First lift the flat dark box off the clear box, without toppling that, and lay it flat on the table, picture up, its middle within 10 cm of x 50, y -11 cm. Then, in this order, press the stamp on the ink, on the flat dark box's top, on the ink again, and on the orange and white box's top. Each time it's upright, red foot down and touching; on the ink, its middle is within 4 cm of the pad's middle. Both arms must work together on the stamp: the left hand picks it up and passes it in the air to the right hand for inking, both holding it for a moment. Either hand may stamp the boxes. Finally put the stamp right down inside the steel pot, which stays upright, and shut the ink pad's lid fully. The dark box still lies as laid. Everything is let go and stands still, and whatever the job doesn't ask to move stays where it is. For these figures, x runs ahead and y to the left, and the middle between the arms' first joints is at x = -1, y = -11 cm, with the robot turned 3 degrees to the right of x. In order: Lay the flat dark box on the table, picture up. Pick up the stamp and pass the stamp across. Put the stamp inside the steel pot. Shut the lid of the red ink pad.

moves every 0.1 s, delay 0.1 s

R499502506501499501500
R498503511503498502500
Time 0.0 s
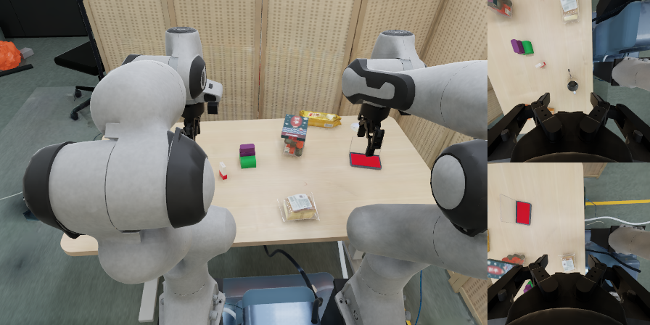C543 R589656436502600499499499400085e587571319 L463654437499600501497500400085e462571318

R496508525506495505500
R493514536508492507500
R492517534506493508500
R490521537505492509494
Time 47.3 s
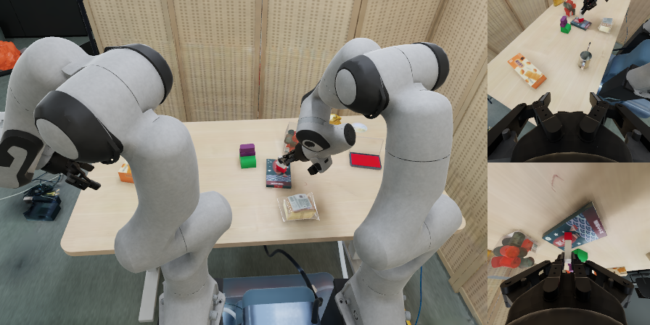C543 R538712485449572547433501426014e571575394 L388675423549582529551500414082e449564356

R546476500499502501490
R546480496
R546483495
R534484493
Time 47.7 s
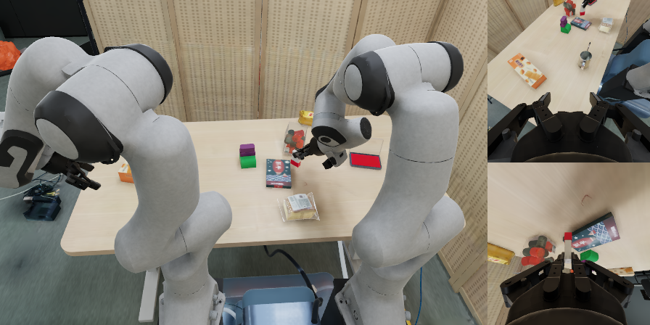C543 R552709489451572548431502428014e576574393 L388675423549582529551500414082e449564356

R534485493499500502490
R535485493
R540485495499500502490
R531485494
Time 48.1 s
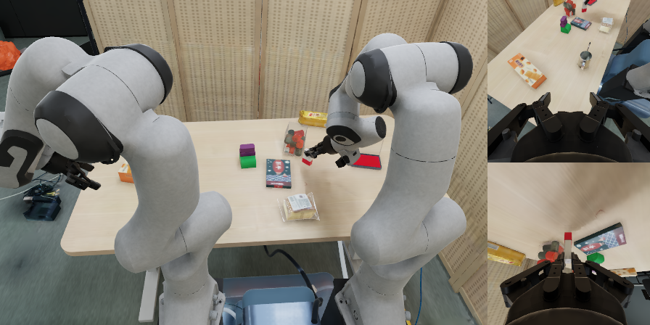C543 R564709491451572549431502428014e579574394 L388675423549582529551500414082e449564356

R534485494498501502490
R535486495
R540487497
R531487497499501502490
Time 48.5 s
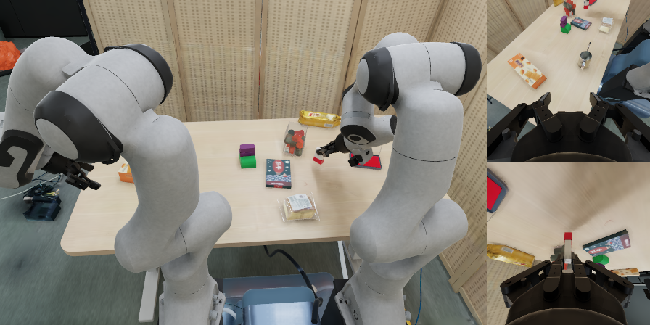C543 R575708492452572550430502429014e583574394 L388675423549582529551500414082e449564356

R533488500
R535489501
R540490503498500500490
R532492502
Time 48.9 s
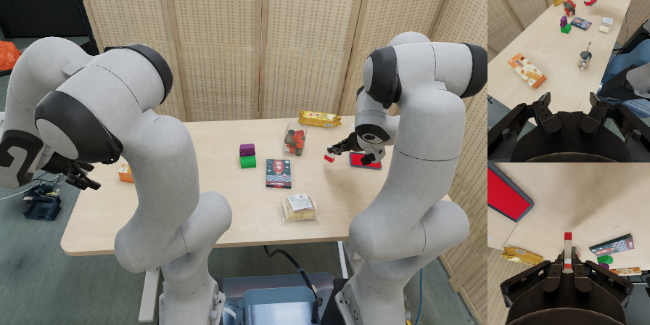C543 R586706494452571551429502430014e586574395 L388675423549582529551500414082e449564356

R533494503
R535496503497500501490
R541497504497500501490
R533497503497500501490
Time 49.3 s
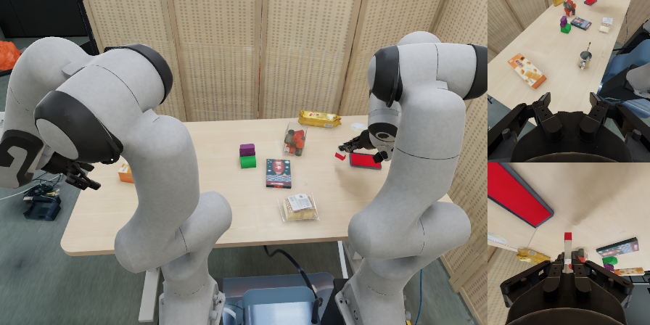C543 R598705496452571552428502431014e589575396 L388675423549582529551500414082e449564356

R535497503497501501490
R536497504497500501490
R540496505496500501490
R531496503496500501490
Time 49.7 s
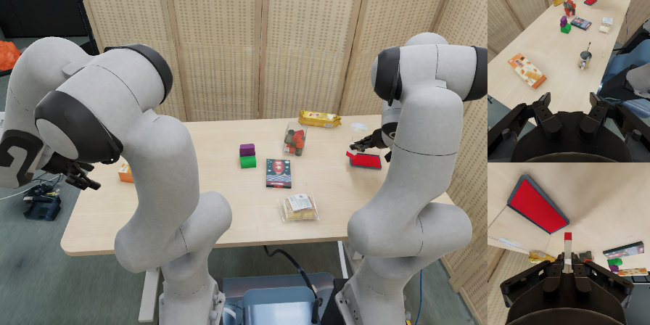C543 R609706498453571553427502432014e592577399 L388675423549582529551500414082e449564356

R533499504497501500490
R532501503497500500490
R528502502496500500490
R524507501496499501490
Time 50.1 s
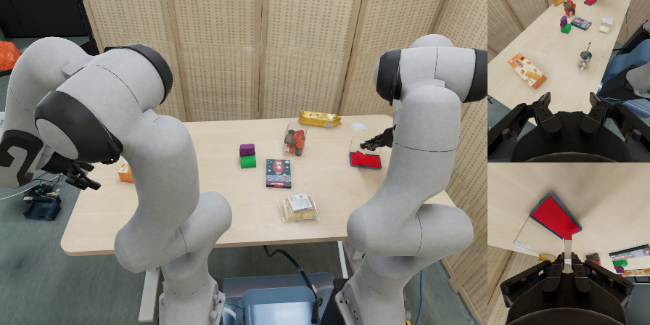C543 R620707500454571554426502433014e595579403 L388675423549582529551500414082e449564356

R518510500497499501490
R511509499497499501490
R506509498497499500490
R502507498
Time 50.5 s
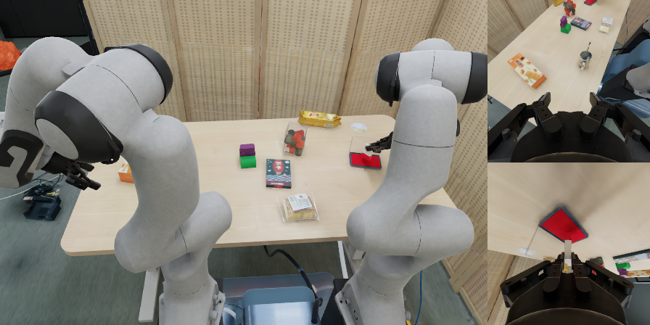C543 R625711501454571553425501434014e598583407 L388675423549582529551500414082e449564356

R500505498
R499503499
R499502500
R499499500
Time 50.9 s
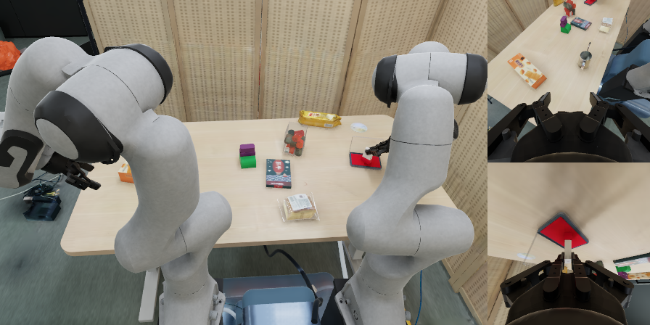C543 R626715500454572551425500433014e598585409 L388675423549582529551500414082e449564356

R499500500
R499503499
R499504499
R499504499
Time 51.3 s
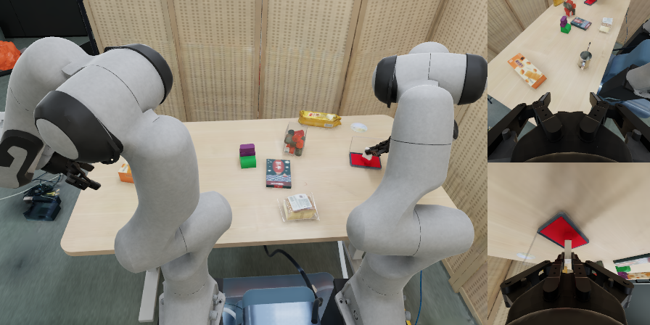C543 R626715500453572552426500433014e598585409 L388675423549582529551500414082e449564356

R499504499
R499504499
R499504499
R499504499
R499504499
R499504499
R499504499
R499504499
R499498498
R499493498
R490480497499498499490
R482468497
R464455495499496499490
R449444491499496499490
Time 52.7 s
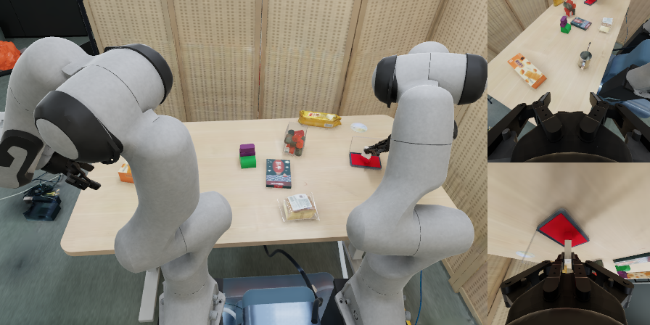C543 R624713502452571552427500432014e597584408 L388675423549582529551500414082e449564356

R443445486498496499490
R443450480498497499490
R447456477497497500490
R462467477497498500490
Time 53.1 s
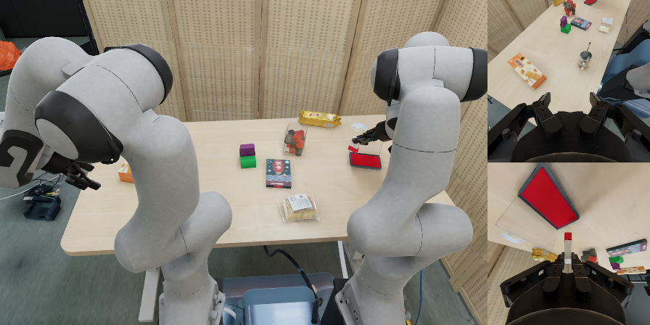C543 R609702503450570551430501429014e593578401 L388675423549582529551500414082e449564356

R465471478497498499490
R464473479497498499490
R458472479497498499490
R465475481497498499490
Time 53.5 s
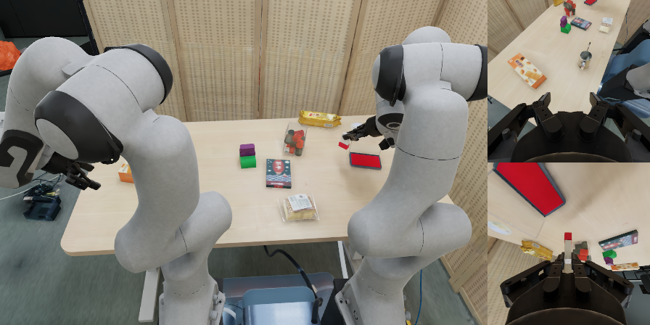C543 R598696502448570549432501427014e590574394 L388675423549582529551500414082e449564356

R462477480498498498490
R460480480498498498490
R455482479498498499490
R464483481
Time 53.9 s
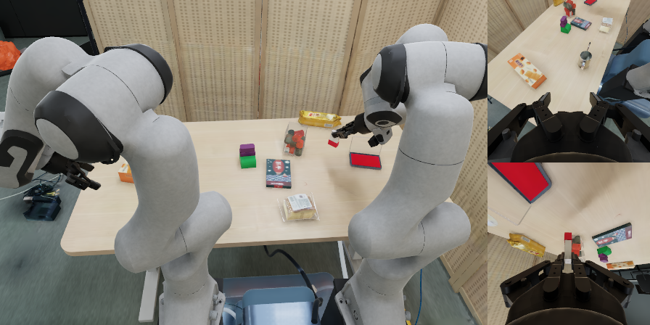C543 R586693500447571547434501425014e588571390 L388675423549582529551500414082e449564356

R463484482498499499490
R462485483
R456486483499500499490
R464486484
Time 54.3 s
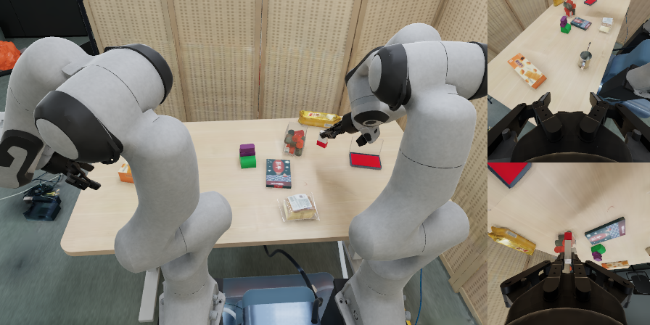C543 R574692499446572544437500423014e586570388 L388675423549582529551500414082e449564356

R462487483500500500490
R461486484
R458486484500500500490
R466486484
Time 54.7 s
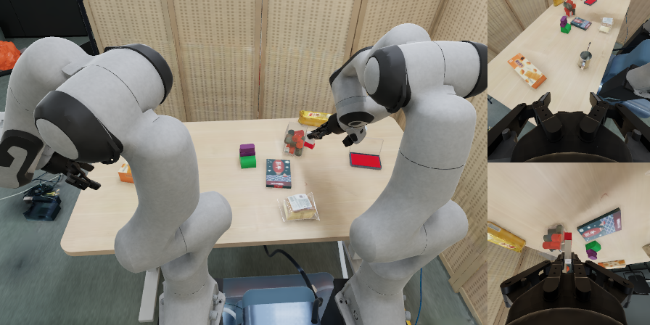C543 R562693498445572543438500421014e583570387 L388675423549582529551500414082e449564356

R465486484500500500490
R463485485
R459485485500500500490
R467485487
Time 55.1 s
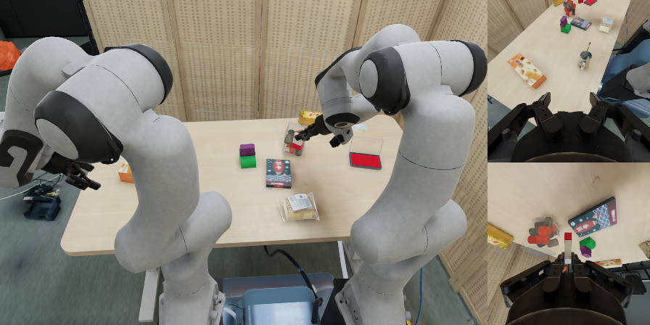C543 R550693496444572541441499420014e580570387 L388675423549582529551500414082e449564356

R465485488
R464485490501501500490
R459485491501500500490
R467486493
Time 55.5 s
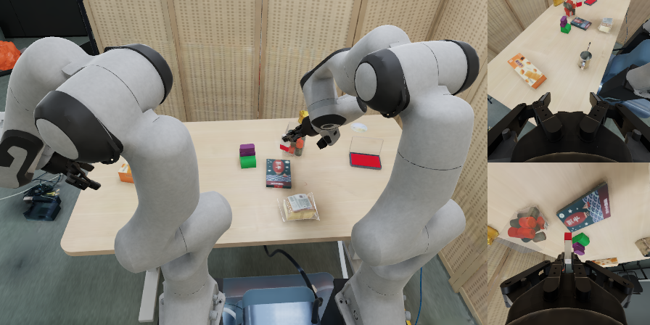C543 R537692493443572539443499418014e577570386 L388675423549582529551500414082e449564356

R466488494
R464490495500501499490
R459491496500500499490
R467493497
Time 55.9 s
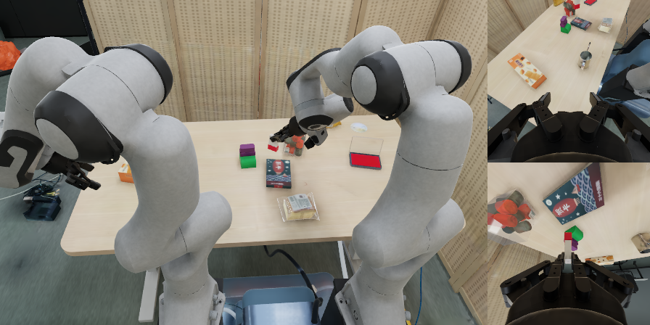C543 R526691491441571538445499417014e575570386 L388675423549582529551500414082e449564356

R465494498
R464495498500501498490
R459495498500500498490
R466494499
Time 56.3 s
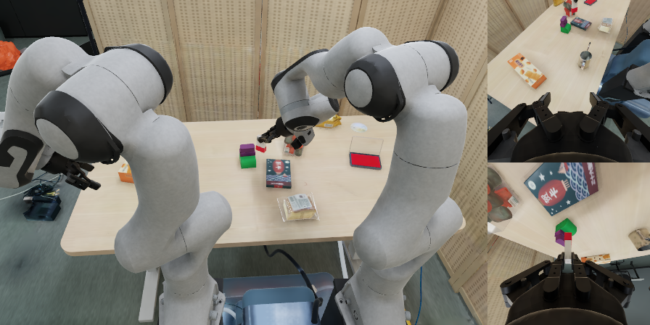C543 R514691490440571536447499415014e571572387 L388675423549582529551500414082e449564356

R465493499
R463493500501501499490
R459492499501500499490
R467492500
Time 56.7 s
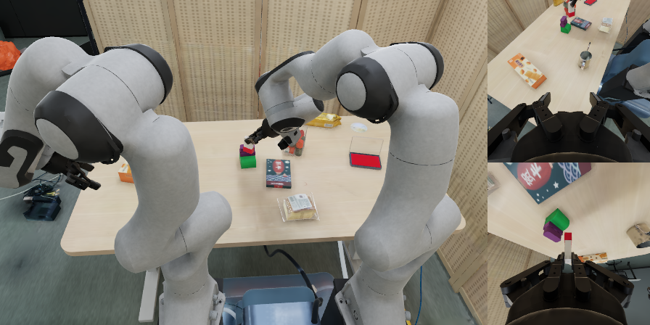C543 R502691488439572535449499414014e567573389 L388675423549582529551500414082e449564356

R465493500
R463493500501501499490
R458492500501500499490
R466491500
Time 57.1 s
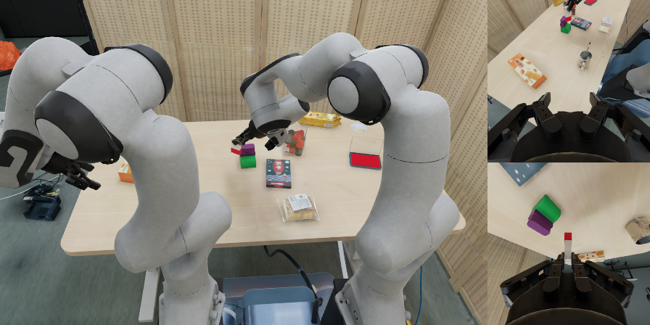C543 R490691487438571533451498413014e563576390 L388675423549582529551500414082e449564356

R464491501
R462491501501500498490
R457491501502499497490
R466491501502499497490
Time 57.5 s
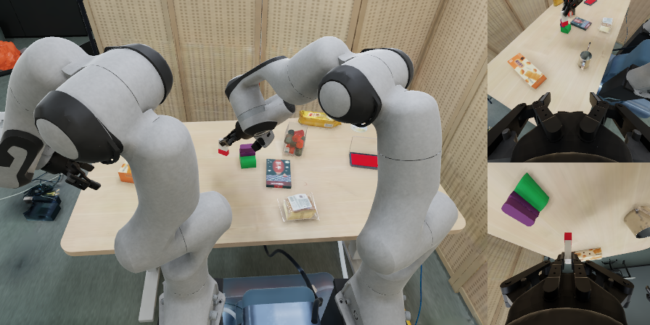C543 R478691486437571532453497412014e558579392 L388675423549582529551500414082e449564356

R464491501502499497490
R462490501502499498490
R457489502502499498490
R464489503503500498490
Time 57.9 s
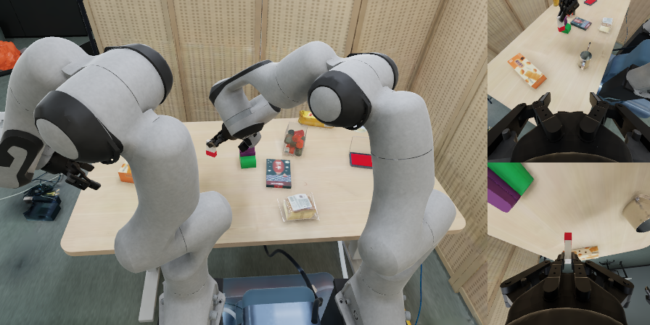C543 R466692484437572529455497411014e554582394 L388675423549582529551500414082e449564356

R462489502503500498490
R460489502503499498490
R455488501503499498490
R463487503503500498490
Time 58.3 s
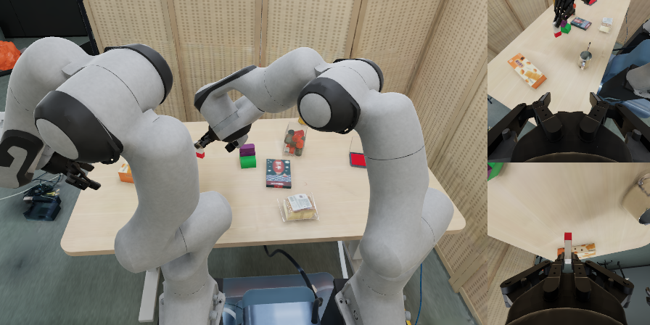C543 R455692483436572527457496410014e549586395 L388675423549582529551500414082e449564356

R461487503504500498490
R459487504504499498490
R454486504504499499490
R462486504504500499490
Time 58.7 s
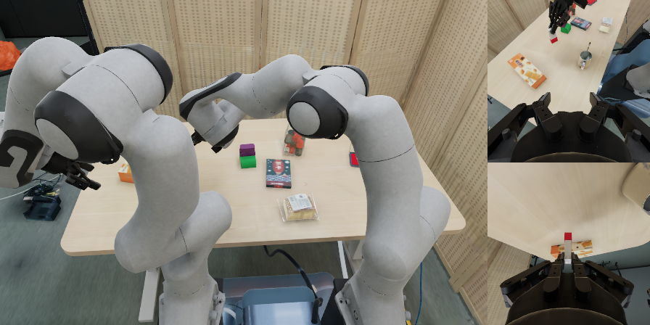C543 R443693482436573526459496409014e543590395 L388675423549582529551500414082e449564356

R460486503504499499490
R457487503504499499490
R452486503504499500490
R459485503503499500490
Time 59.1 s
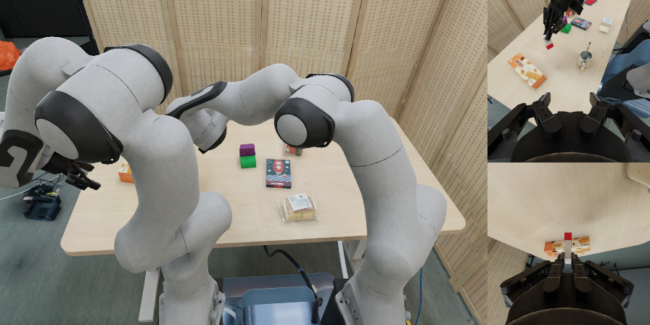C543 R432694481436573525461497408014e537596395 L388675423549582529551500414082e449564356

R457486502503498500490
R455487503503498500490
R450487503503498500490
R458486503503499500490
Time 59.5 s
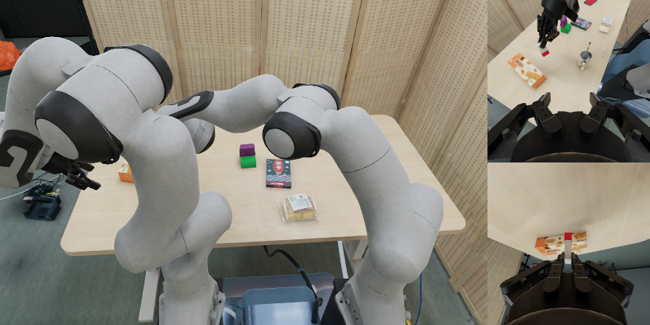C543 R420695480435573523463497407014e531602394 L388675423549582529551500414082e449564356

R455487502504499500490
R453487502504498500490
R448486501504498500490
R457485503504499500490
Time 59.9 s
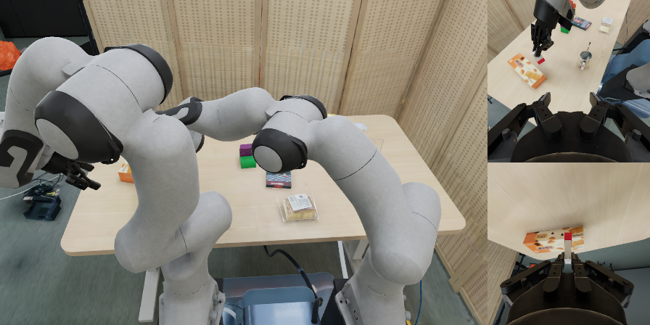C543 R409697479435573521465497406014e525611394 L388675423549582529551500414082e449564356

R457489503504499500490
R458492503504499500490
R463491503504499500490
R470495504504500501490
